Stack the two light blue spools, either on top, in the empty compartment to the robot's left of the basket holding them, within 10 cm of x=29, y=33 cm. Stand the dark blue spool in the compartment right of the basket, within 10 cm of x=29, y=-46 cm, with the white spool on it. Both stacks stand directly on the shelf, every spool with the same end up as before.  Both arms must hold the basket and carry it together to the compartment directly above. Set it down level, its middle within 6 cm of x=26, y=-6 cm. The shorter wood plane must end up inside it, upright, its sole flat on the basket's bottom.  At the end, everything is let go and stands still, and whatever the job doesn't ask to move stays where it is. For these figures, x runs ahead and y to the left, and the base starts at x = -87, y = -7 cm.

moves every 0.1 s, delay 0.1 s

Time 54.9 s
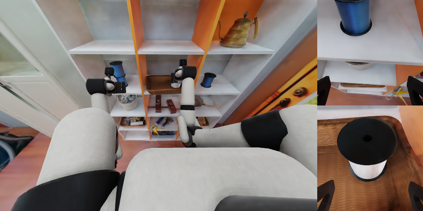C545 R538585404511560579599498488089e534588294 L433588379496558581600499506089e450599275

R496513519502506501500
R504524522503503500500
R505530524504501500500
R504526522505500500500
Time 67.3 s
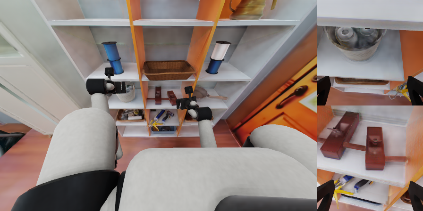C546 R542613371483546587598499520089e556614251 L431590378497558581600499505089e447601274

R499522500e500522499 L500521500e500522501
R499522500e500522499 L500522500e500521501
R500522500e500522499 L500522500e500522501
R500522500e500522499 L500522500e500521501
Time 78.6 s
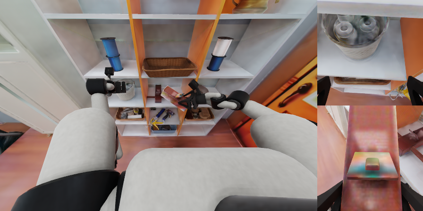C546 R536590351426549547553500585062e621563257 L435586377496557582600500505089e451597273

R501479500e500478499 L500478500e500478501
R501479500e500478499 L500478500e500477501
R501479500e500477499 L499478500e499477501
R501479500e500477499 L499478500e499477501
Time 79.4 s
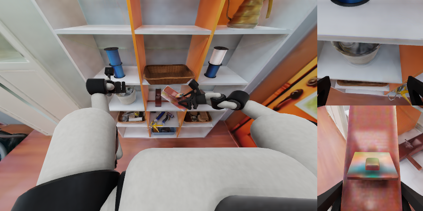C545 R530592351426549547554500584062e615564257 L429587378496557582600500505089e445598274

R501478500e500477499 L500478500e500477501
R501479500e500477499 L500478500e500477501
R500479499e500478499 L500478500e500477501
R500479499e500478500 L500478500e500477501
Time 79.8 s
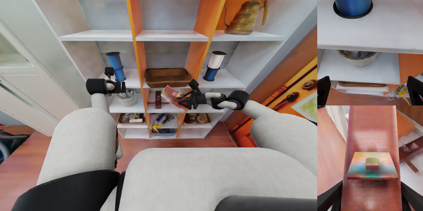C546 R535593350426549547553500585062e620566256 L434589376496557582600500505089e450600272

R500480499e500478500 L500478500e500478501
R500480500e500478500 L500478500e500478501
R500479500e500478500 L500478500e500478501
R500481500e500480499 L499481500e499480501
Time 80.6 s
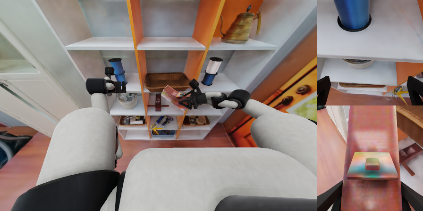C546 R536591352426549546553500585062e622562259 L435587377496558582600499506089e451598274

R499498500e498500498 L499499499e501495499
R499498500
R499498500 L498499500
R499498500
R499498500 L499498500
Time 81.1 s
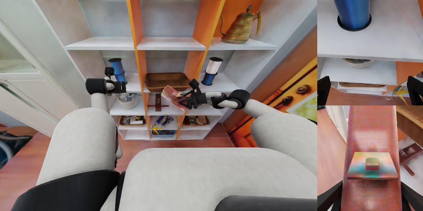C546 R536591352426549546553500585062e622563260 L435587377496558581600499506089e451598274

R499498500
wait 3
R497492510501502502490
R494484520502505503490
R493475532504508503490
R493469540506509503490e485506529
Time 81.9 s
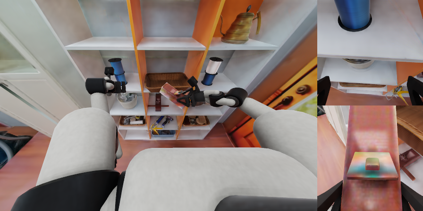C546 R533586357427546550557501582062e619566264 L435586377496558581600499506089e451598274

R490466543506509504490e482505532
R490464544506510504490
R489468540506511504490
R488473535505511504490
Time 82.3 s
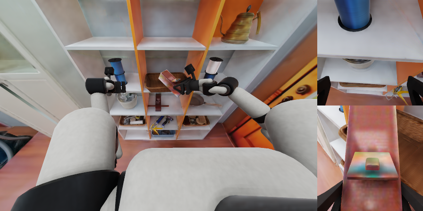C546 R529574374432537563568500573062e611570275 L435586377496558581600499506089e451598274

R489485528504515503490
R491491524503519502490
R489497520503518502490
R489498521503517501490
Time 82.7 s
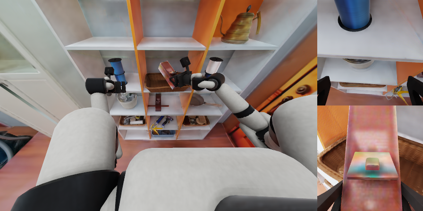C546 R524571383447532579583501555062e598577284 L435586377496558581600499506089e451598274

R490497530502514501490e452524518
R488497536501511501490e449517521
R488500534500507501490
R490499529500504499490
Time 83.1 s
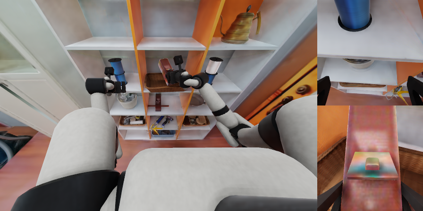C546 R520571394460531586591501542062e585583290 L435586377496558581600499506089e451598274

R495500519498496497490e485495511
R500504512496490496490e495493508
R504514511492485494490
R507522512489482491490
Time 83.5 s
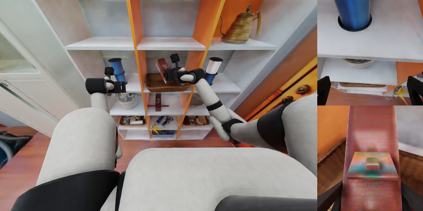C546 R517573401454536581587500550062e580580295 L435586377496558581600499506089e451598274

R512520513489481490490
R510517513490481491490
R507514511492482489490
R506514509493483488490
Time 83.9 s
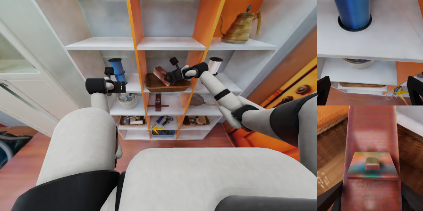C546 R519585405439556555568501574062e585564302 L435586377496558581600499506089e451598274

R504512508494483488490
R503511508494484488490
R500509506494486489490
R498507504495487491490
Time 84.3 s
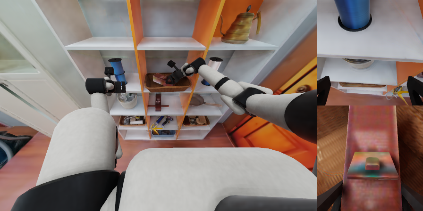C546 R520591407438569537551500586062e581552307 L435586377496558581600499506089e451598274

R499508503497492494490
R500512502498497497490
R502510500
R503505499
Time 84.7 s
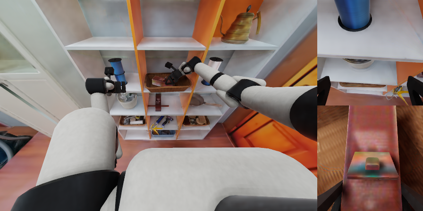C546 R519595408439574528542500591062e575547310 L435586377496558581600499506089e451598274

R504503499
R504503499
R504503499
R504502499
R504502499
R504503499
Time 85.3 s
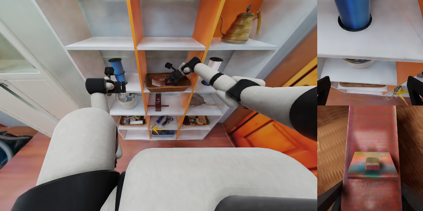C546 R519595408439574528542500591062e575547310 L435586377496558581600499506089e451598274

R503502499
R502502499
R502501500
hold
R501500500500500500519
R501500500500500500519
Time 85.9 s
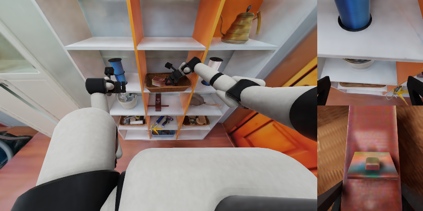C546 R519595408439574528542500591063e575547310 L435586377496558581600499506089e451598274

R501500500500500500517
hold
hold
hold
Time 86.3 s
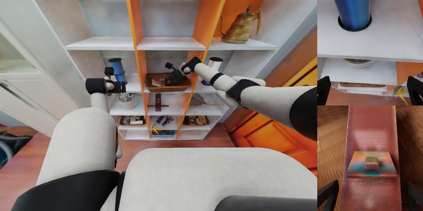C546 R519595408439574528542500591079e575547310 L435586377496558581600499506089e451598274

hold
R500491500501502502500
R500482500502504504500
R502473498504507506500
R503470496505509507500
R509475487505510508500
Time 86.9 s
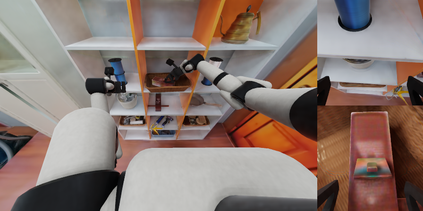C546 R519585407437568537549499587079e582549306 L435586377496558581600499506089e451598274

R515481480505511509500
R521488474506511504481
R523492473507510500481
R520494475510505490490
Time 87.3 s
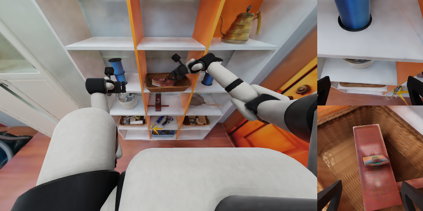C546 R524578400437560550560495580064e593555300 L435586377496558581600499506089e451598274

R521498479512502481500
R523498481515501474500
R523493481516501472500
R524492480514498471491
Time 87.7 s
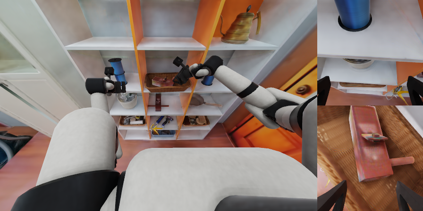C546 R533577391456564563557465575059e603553293 L435586377496558581600499506089e451598274

R524492479510496471491
R527493478506495469494
R525492477503493469500
R522491478502493471500
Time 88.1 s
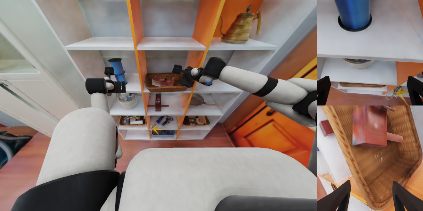C546 R543577380482571568525437573050e609537287 L435586377496558581600499506089e451598274

R521489482502494474500
R514491487502495481500
R510491491502496487500
R504494496501498494500
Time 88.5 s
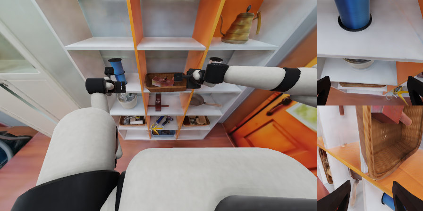C546 R549576374497573568503432573050e609525284 L435586377496558581600499506089e451598274

R500496498
R498498499
R498498499
R498498499
R498498500
R498499499
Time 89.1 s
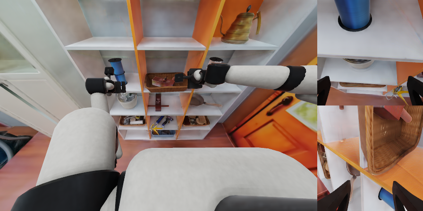C546 R550575373499573569500431573050e609523283 L435586377496558581600499506089e451597274

R499499499
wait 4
L507498500499504504461
L513497501499508508461
L526495501498515514475
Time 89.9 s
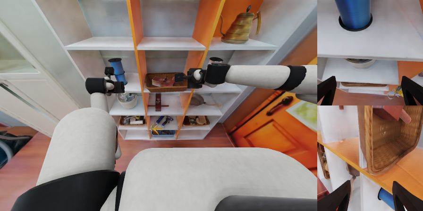C546 R550575373499573569499431573050e609522283 L436586377496559581600504502055e447596273

L532494502498519518500
L536493502498522521500
L536491501498522522500
L536491501498523523500
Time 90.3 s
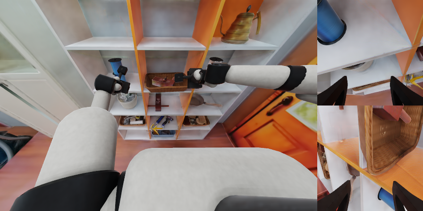C546 R550575373499573569499431573050e609522283 L449585378502561579594527477049e436588271

L535490502498523523500e460441508
L533490502498522523500e466433512
L531488502498522523500
L531488503499522523500
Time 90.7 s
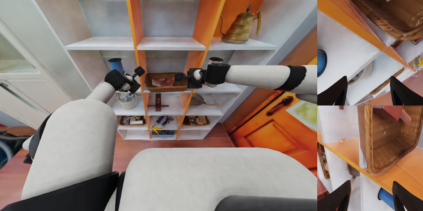C546 R550575373499573569499431573050e609522283 L466583378509566574568550447049e423567275

Re497494500 L532486504499522523500
Re497494500 L533490503495519522500
R501499502 L534493503492517521500
R502507510496499500500 L534495503490513518500
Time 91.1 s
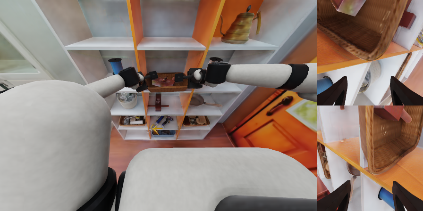C546 R550575373499573568499432573050e608521283 L480584377505577564527560425049e424543284

R503515517491497499500 L533498502489510516500
R505524527486496499500 L525502504492507512500
R502529533485494499500 L519507506494506509500
R500532530491496500500 L511519512497503504500
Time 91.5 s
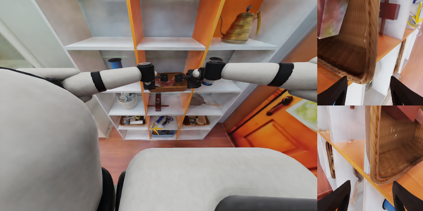C546 R552584383497584555494445583050e605524288 L489585379497584554508554416049e433534293

R496535523497498500500 L507531515498502501500
R493529513 L505528512
R495519509 L503521508
R497509506 L504512506
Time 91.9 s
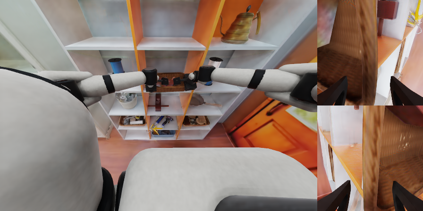C546 R552595389496586552493448585050e601530293 L489594383496586552507552415049e437537296

R499505506 L504507505
R499503503501500500460 L503505503500501500460
R500500502501500500460 L503502502501501500460
R500498502501500500465 L504501501500501500465
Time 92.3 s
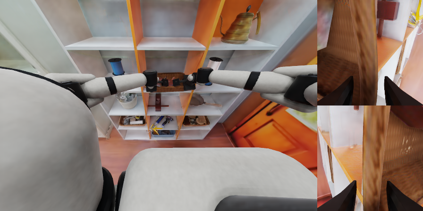C546 R551597390496585552493448585015e600531294 L490596385496585552507552415015e438538297

R500498501501500500485 L504501500500501499486
R500498502501500500487 L504501499500501499487
R500498502501500500487 L504501499500501499487
R500498501501500500487 L503501499500500500487
L503501499
R500499501 L502501499
